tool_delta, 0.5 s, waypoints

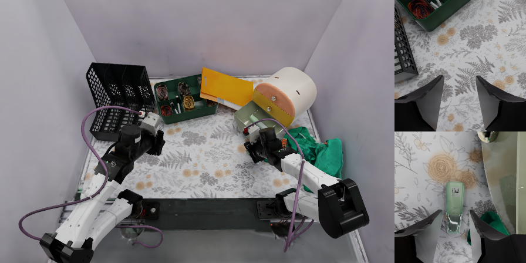R 243 910 434, -25 78 58, 82 -14 55, 38. L -169 743 416, 38 49 78, 90 0 -44, 45. Camera 955, -2 86 52, 100 2 0

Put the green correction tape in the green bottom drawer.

R505502505498504502501 L500500500500500500501
